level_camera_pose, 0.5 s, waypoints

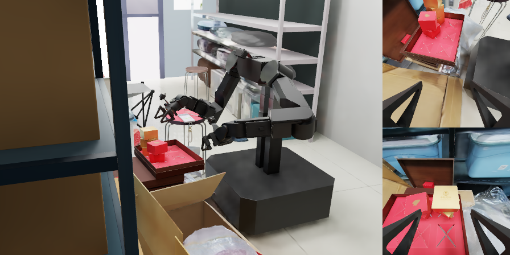R -178 641 1895, -75 55 -38, -41 7 91, 99. L 94 664 1564, -45 72 53, 77 2 63, 99. Camera 829, 0 34 94, 100 0 0
R456660724425555462459507591099 L523666641455572553577502563099

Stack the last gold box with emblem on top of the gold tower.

done
